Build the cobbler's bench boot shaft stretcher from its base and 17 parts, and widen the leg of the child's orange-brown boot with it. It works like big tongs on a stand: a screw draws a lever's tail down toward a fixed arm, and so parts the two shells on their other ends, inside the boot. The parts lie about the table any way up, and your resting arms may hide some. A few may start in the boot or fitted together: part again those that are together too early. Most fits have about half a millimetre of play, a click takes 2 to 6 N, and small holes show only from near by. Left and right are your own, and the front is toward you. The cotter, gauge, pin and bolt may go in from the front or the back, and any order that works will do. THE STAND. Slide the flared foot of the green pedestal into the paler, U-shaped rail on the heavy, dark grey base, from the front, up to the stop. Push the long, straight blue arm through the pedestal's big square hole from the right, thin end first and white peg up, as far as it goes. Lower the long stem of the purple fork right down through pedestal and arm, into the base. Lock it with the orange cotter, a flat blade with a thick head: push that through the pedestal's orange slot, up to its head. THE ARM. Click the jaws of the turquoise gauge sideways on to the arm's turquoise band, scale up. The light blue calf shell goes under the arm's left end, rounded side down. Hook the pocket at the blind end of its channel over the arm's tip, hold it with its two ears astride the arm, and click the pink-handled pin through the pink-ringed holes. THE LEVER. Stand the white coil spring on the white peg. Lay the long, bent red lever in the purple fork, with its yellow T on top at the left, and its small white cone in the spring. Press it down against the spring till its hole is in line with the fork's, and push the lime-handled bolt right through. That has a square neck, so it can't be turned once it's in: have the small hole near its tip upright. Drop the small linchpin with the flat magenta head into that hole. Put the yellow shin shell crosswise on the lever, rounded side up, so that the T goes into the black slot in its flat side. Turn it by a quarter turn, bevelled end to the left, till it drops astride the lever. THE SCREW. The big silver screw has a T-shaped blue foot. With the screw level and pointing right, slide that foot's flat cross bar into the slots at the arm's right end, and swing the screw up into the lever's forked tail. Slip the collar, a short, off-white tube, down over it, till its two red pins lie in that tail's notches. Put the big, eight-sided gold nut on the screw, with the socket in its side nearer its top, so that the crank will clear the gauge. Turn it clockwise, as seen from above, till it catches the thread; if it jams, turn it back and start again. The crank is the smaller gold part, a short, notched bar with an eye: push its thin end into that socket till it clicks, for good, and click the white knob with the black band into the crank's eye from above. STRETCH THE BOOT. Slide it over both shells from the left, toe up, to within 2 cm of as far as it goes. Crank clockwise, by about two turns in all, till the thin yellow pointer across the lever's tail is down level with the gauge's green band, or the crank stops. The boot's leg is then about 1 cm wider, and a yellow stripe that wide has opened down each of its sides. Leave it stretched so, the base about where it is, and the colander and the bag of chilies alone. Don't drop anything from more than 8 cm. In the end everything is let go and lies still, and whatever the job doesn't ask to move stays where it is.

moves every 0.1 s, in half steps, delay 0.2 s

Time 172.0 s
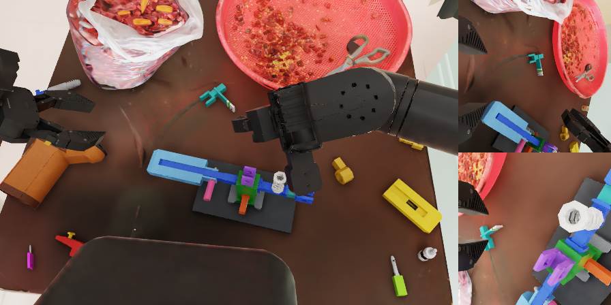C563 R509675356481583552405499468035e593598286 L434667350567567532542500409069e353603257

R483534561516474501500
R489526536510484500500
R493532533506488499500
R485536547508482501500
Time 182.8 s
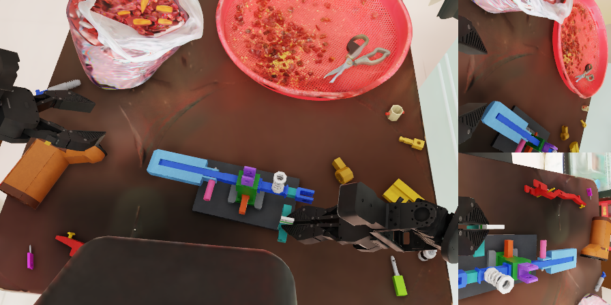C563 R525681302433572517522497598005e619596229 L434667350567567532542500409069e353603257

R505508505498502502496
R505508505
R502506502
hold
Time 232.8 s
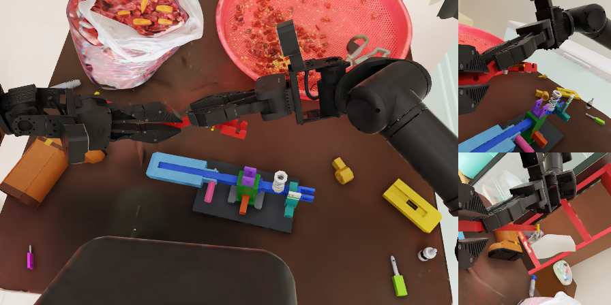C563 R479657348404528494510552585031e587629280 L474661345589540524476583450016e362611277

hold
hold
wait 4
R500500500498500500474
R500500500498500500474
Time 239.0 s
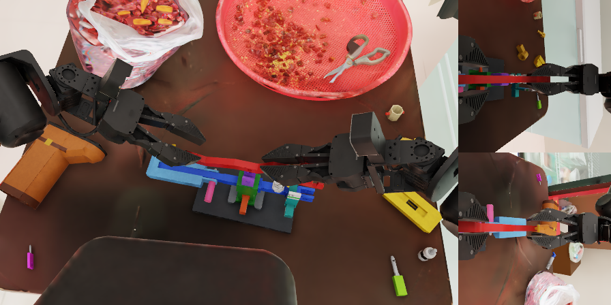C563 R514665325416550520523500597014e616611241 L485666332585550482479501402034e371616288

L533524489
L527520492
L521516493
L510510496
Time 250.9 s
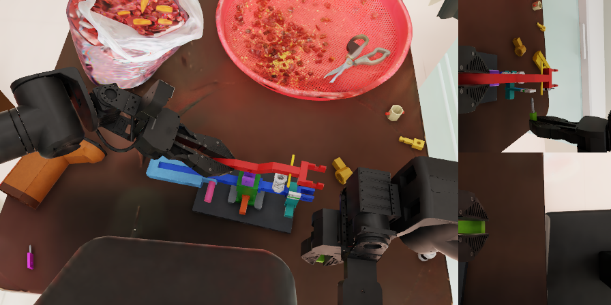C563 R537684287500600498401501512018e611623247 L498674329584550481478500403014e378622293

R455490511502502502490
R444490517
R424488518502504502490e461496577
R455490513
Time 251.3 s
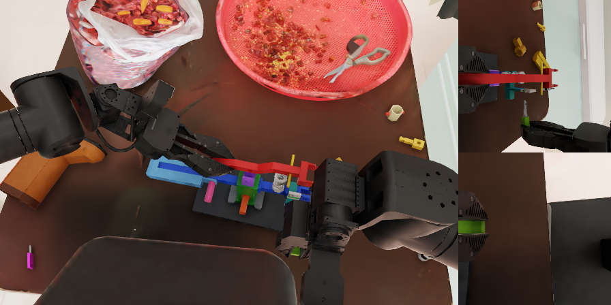C563 R526682290500600498401500516018e605628257 L498674329584550481478500403014e378622293

R457494513
R444496515502504500490
R438496516e457496559
R454498513502502500490
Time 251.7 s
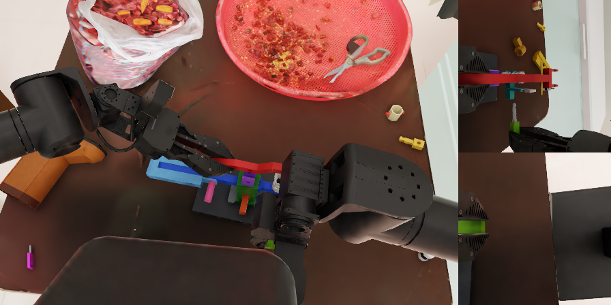C563 R515681293500600499402500519018e599628268 L498674329584550481478500403014e378622293

R469500519
R477500522e485478531
R483500523500502500490e492466530
R489498522
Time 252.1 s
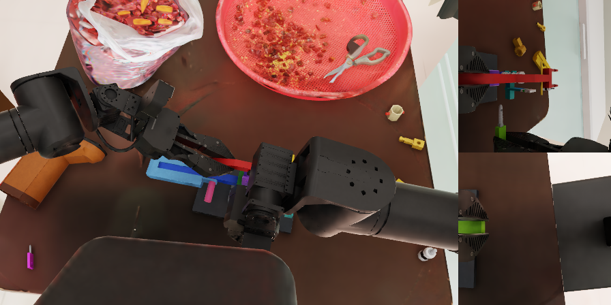C563 R506681296499600500402499521018e592628276 L498674329584550481478500403014e378622293

R490500516
R490500512
R489500510e499464520
R489500510e499454522
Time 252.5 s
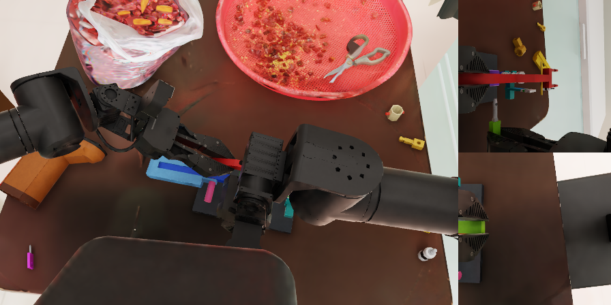C563 R504681300500600500402500522018e590624281 L498674329584550481478500403014e378622293

R497498517504502499490
R494498511
R495500505e498478511
Re499478508
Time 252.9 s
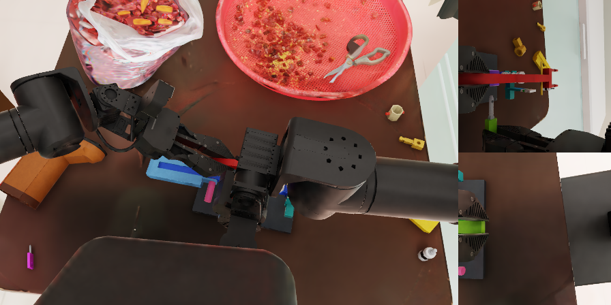C563 R502681302499600500403499522018e590619284 L498674329584550481478500403014e378622293

R503498504
hold
hold
hold
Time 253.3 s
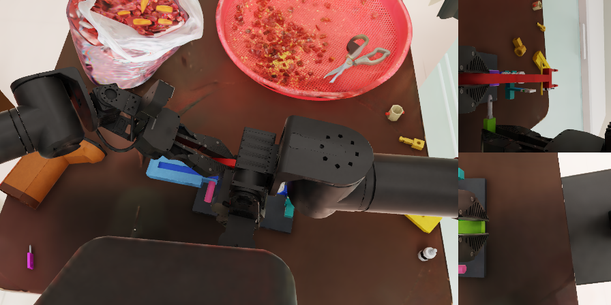C563 R502681302499600501403499522018e590616285 L498674329584550481478500403014e378622293

L500504500
L500510500
L500516500
L502518498
L502516498
L500514498
L500512498
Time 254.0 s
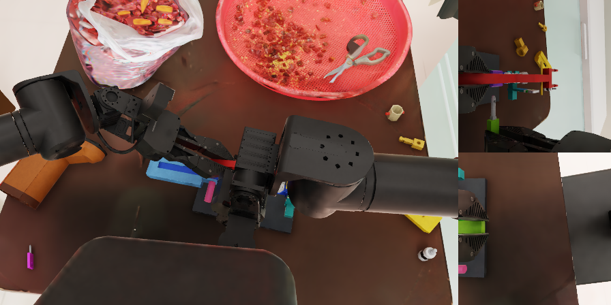C563 R502681302499600501403499522018e590616285 L498676329584550481478500403014e379623293

L502510498
L502510498
L502512500
L502512500
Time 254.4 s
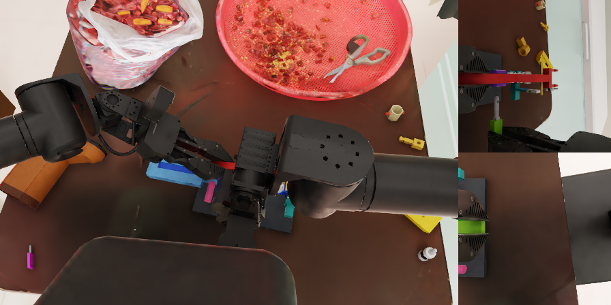C563 R502681302499600501403499522018e590616285 L498678329584550481478500402014e379624292

L502512498
L500512498
L500512498
L502510498
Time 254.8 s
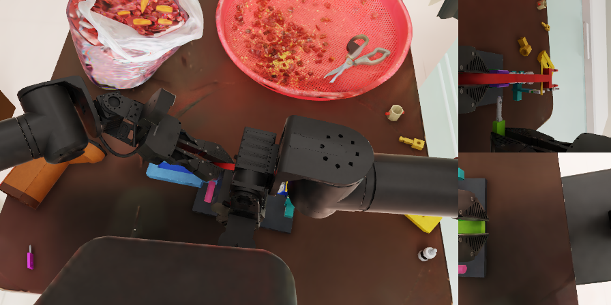C563 R502681302499600501403499522018e590616285 L498680329584550481478500402014e380625293

L502510498
L502512498
L502512498
L500512498
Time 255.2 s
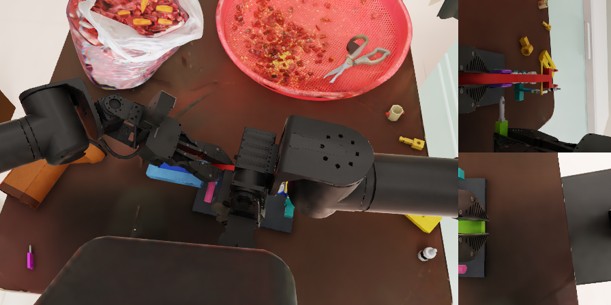C563 R502681302499600501403499522018e590616285 L498681329584550481478500403014e380625293

L500512498
L500512498
L500512498
L498510498
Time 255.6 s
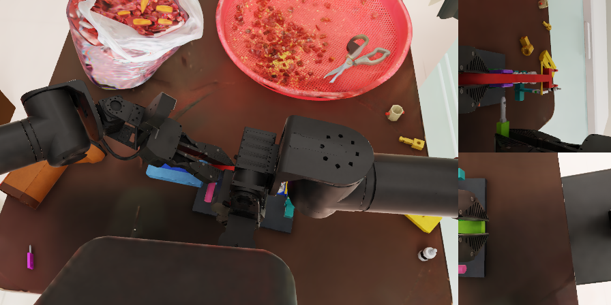C563 R502681302499600501403499522018e590616285 L499682329585550481478500403014e380626293

L498510498
L498510498
L500510498
L500508498
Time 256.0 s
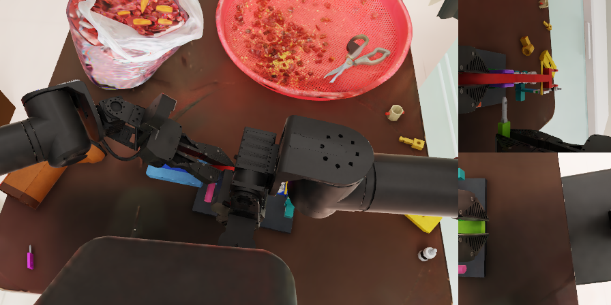C563 R502681302499600501403499522018e590616285 L499683329585550481478501403014e380626293

L498508498
L498508498
L498508498
L500506498
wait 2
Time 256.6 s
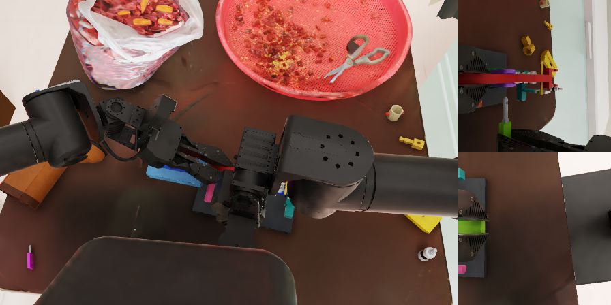C563 R502681302499600501403499522018e590616285 L498683329585550481478500403014e381627293

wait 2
R501500506
R504500510
R504500514
R502500516500502498490e498466512
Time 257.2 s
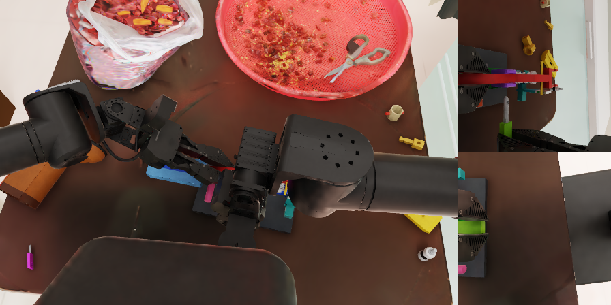C563 R502681302499600501402499522018e590615285 L498684329584550481478500403014e381627293

R502498514e498460514
R506498515
R504500512
R502500510
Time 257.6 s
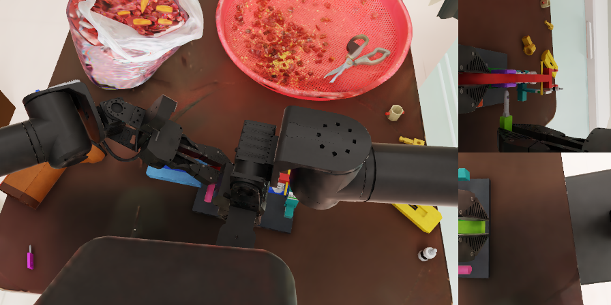C563 R502681305500600500403500523018e589611286 L498684329584550481478500402014e381627293

R502500510e499474506
R502500512e499470508
R506498513
R502500512
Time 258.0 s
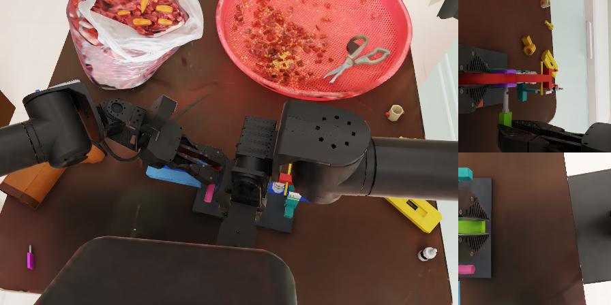C563 R503681306499600500403499523018e590609287 L498684329584550481478500402014e381627293

R502500512
R502500514
R502498512e499480504
R502498514e499476504
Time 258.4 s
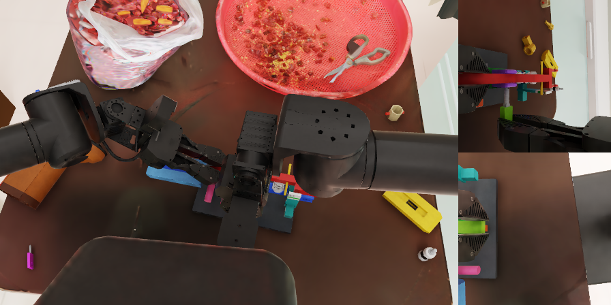C563 R503681308500600500403500523018e589606288 L498684329584550481478500402014e381627293

R504498515
R505498517
R505498517
R505498517
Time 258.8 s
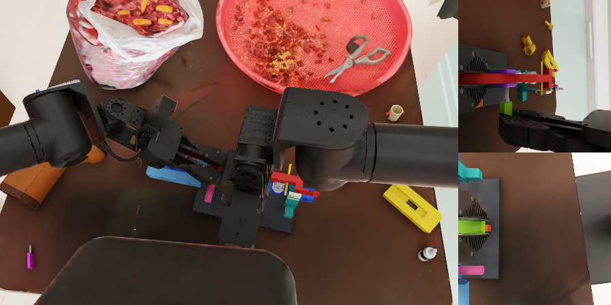C563 R504681310500600500403500523018e589604288 L499684329584550481478500403014e381627293

R505498517
R503498518e497484505
R503498518e497482505
R504498515
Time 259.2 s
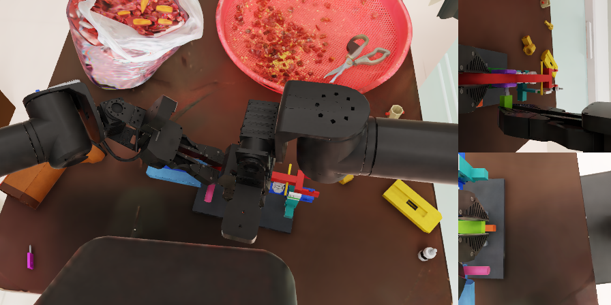C563 R504681313499600500403499523018e589604288 L499684329584550481478500403014e381627293

R504498512
R502498510
R502498510
R502498510
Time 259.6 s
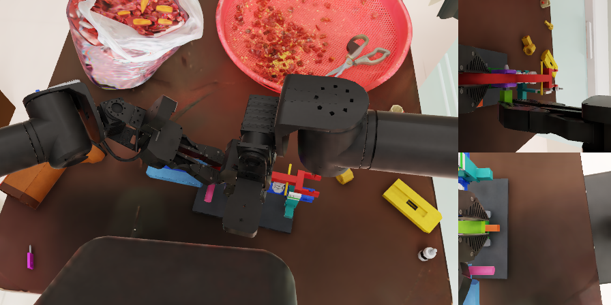C563 R505681315500600500403500523018e589601289 L499684329584550481478500403014e381627293

R504498510
R504498510
R501498508
R501498506
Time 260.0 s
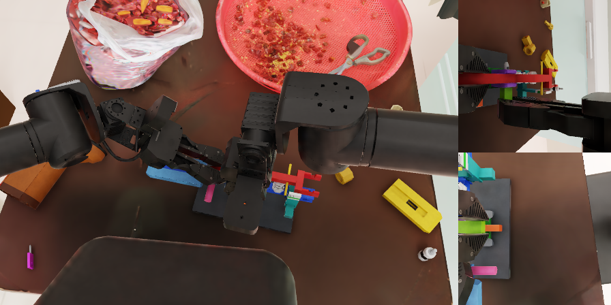C563 R505681316500600500403500523018e588601289 L499684329584550481478500403014e381627293

R501498506
R501498506
R501498506
R501498506
R501498506
R501498506
R501498504502502500514 L500500500500500500521
R501500504502502500512 L500500498500500500521
R506456501502498502509 L461474508502500500517
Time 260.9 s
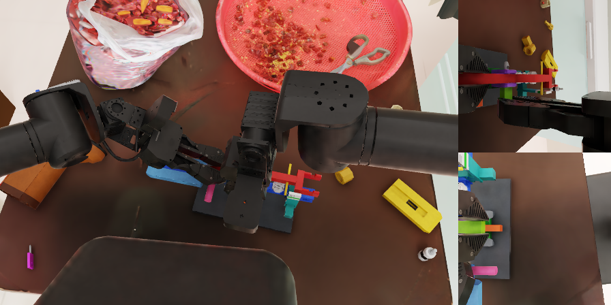C563 R505681316500600500403500523019e588601289 L498684329584550481478500402016e380626292

R512414498 L422444518504500499507
R532428509504494501500 L418440521509502503500
R553464512509488503500 L438448506511506504500
R566482508506488501500 L443452501511506506500
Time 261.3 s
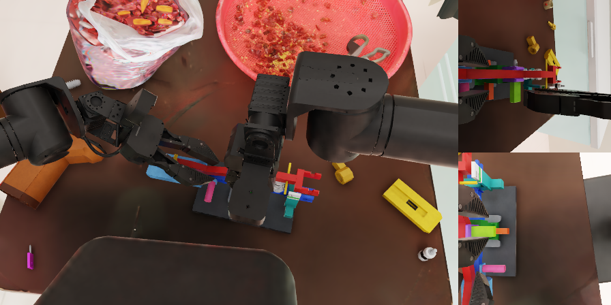C563 R508671317499600501402499522028e591597287 L488680329583552480477500403034e375623289

R541488504504494501500 L462466504509502503500
R541494506504492501500 L464466502511504502500e478488477
R556496505507486503500 L448464494513508506500
R569496511509486503500 L439456497513508508500
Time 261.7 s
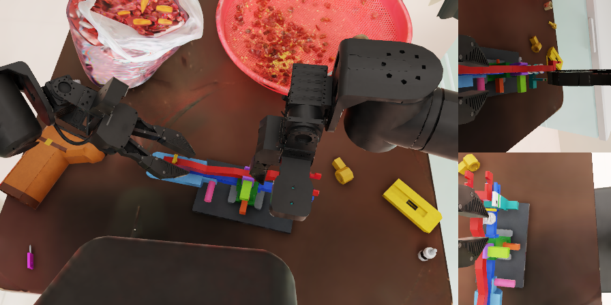C563 R518667319498600506401498514028e599595280 L477673329580556480473505404034e368617284

R543498505506492501500 L463468498509506505500
R543498505506492501500 L464478502513506506500
R558498507509484503500 L445486497518510511500
R573500511509484503500 L435482498520510513500
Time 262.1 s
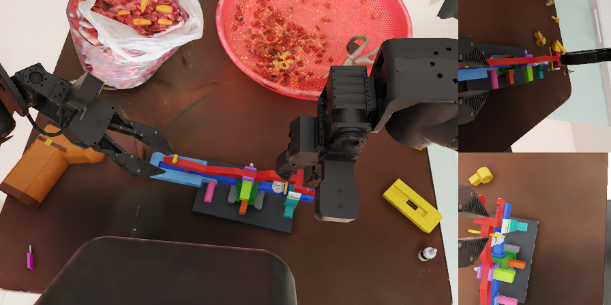C563 R529666321496599511400496505028e605595272 L467668327576562480467510406034e364613279

R571500511509484503500 L441490499518512511500
R571500511509484503500 L445498500518512511500
R570498509509484503500 L446504502518510513500
R570498509511484502500 L448506502518512513500
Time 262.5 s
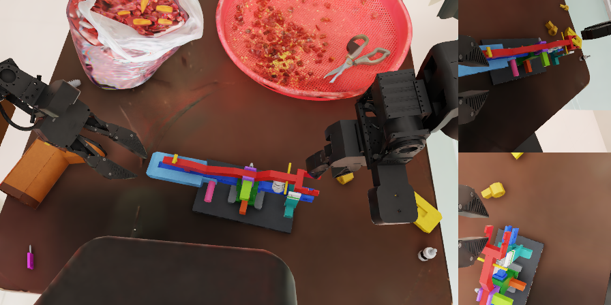C563 R543666323493598517401494491028e610595264 L454667326567572482457517411034e360610274

R571500511511484504500 L452510502518512513500
R570500509509484505500 L452512502516512514500
R570500509509482503500 L453516499517512516500
R570500509511482502500 L454518501517512516500
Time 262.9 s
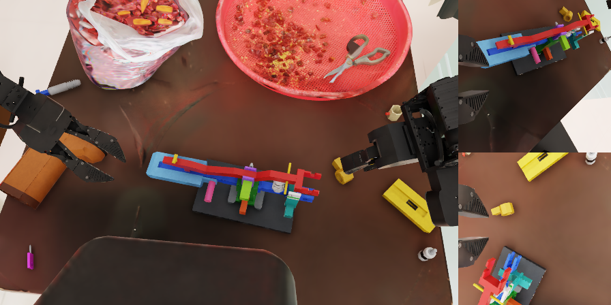C563 R558665325488596523403493477028e613594256 L443671325557581485447522418034e358608270

R570500509511484502500 L455518499514512514500
R568500508509484503500 L457518499514512514500
R566500508509482503500 L457520495515512516500
R566502506511482502500 L460520492515514516500
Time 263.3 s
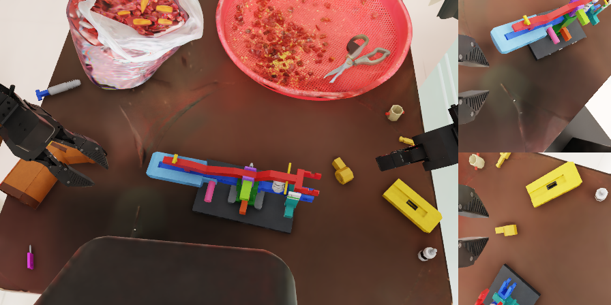C563 R573665328482594528407494463028e616594250 L433676325546588490437524426034e357607267

R565504504511482502500 L462518488514514514500
R565506502508482501500 L461518484512514514500
R563508502508482501500 L461518482513514516500
R565510502507482503500 L464518475513514516500
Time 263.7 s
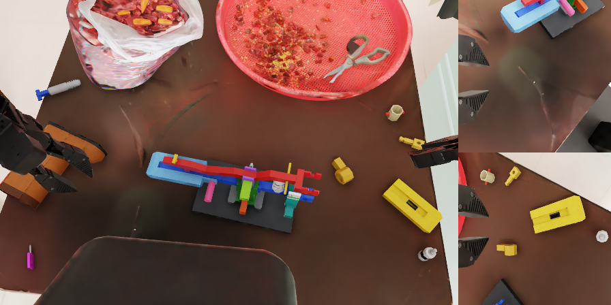C563 R588665331477591533413496451028e618594241 L424681324533594496428523435034e355605263

R567514502507484503500 L465516471512514514500
R569516501506486501500 L467516469512514514500
R569516501504486501500 L468516463512514514500
R569516503505486503500 L470514454513516516500
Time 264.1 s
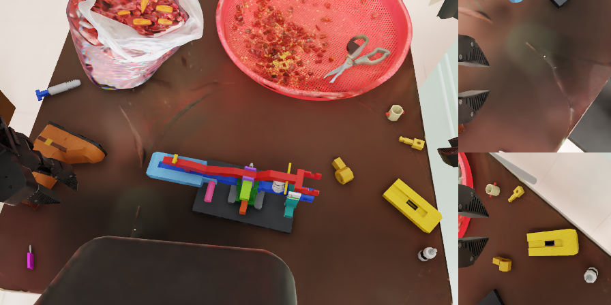C563 R602665333471588536420499440028e618595234 L415685319521598502419519445034e353603257

R569516503505488503500 L470514452513516516500
R542514497 L473512446510514515500
R510510496 L474512435508514515500e496452448
R492506499 L477512433510516515500e500444445
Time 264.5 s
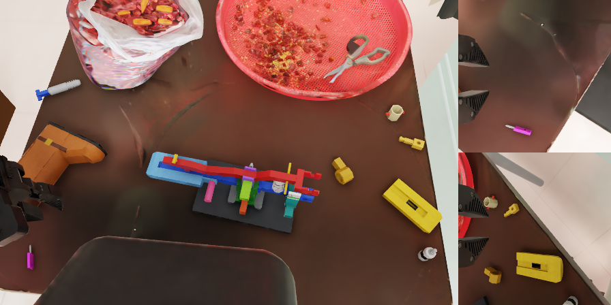C563 R616667334466586538426500433028e618596233 L407689310509599510411513455034e351600248

R492504499 L487506455506510509500
R493504497 L489504453505508507500
R495504497 L479508447510512511500
R496502499 L482508438506512511500
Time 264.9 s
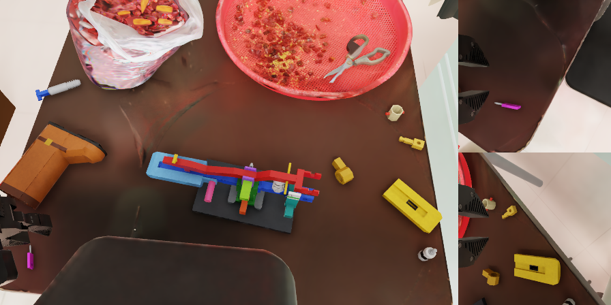C563 R616667334466586537426500433028e618596233 L402691300501599516407507463034e351592238

L488506451503510508500
L493516469503506506500
L493522479503504504500
L497522482500504502500
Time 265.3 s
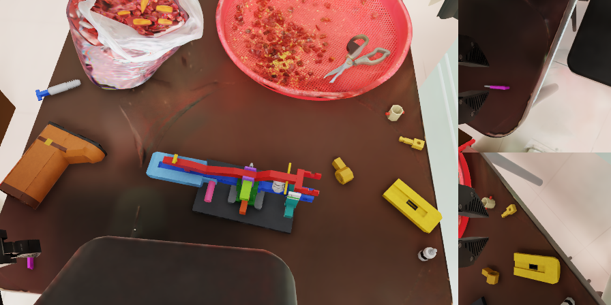C563 R616668334466587537426500433028e618596233 L398693290494597522404501471034e353586230

L494518487500502502500
L498514490502502502500
L499510492
L501510492500502500500
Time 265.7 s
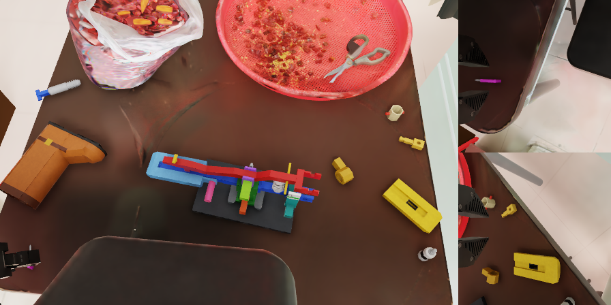C563 R616668334466587537426500432028e618596233 L396697288492597524404499473034e353586229

L497510494
L499510494500502502500
L497508496
L501504496
